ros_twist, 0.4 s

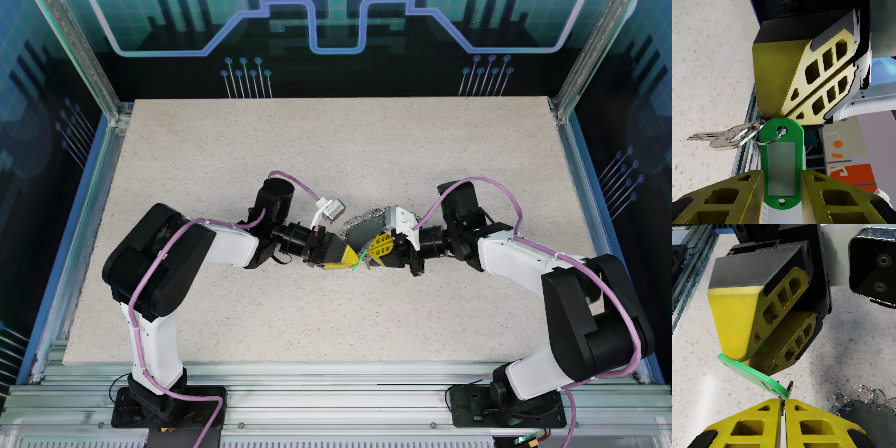R 258 -69 132, 4 91 -40, 100 -5 -1, 3. L 240 -27 131, -33 -93 -13, -27 -4 96, 20. Camera -159 -2 953, 50 1 -86, 0 -100 -1

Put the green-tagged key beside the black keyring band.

right_twist: {linear: {x: 0.000, y: 0.000, z: 0.000}, angular: {x: 0.00, y: 0.00, z: 0.00}}
right_gripper: {position: 0.000}
left_twist: {linear: {x: 0.000, y: 0.000, z: 0.000}, angular: {x: 0.00, y: 0.00, z: 0.00}}
left_gripper: {position: 0.010}
